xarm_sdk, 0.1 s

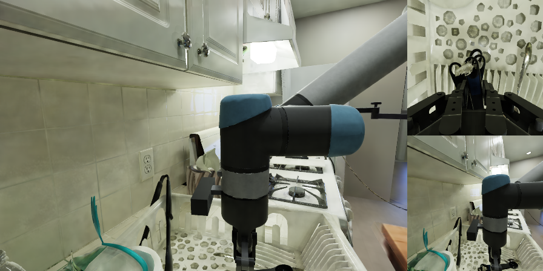R 556 179 90, -1 0 -100, -1 -100 0, 22. Camera 567 486 380, 17 -97 -15, -99 -17 -2
arm.set_servo_cartesian([555.6, 179.2, 89.8, -179.9, 0.5, -0.4])
arm.set_gripper_position(224)

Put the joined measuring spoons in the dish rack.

arm.set_servo_cartesian([558.9, 177.7, 89.0, -179.9, 0.2, -0.4])
arm.set_gripper_position(0)
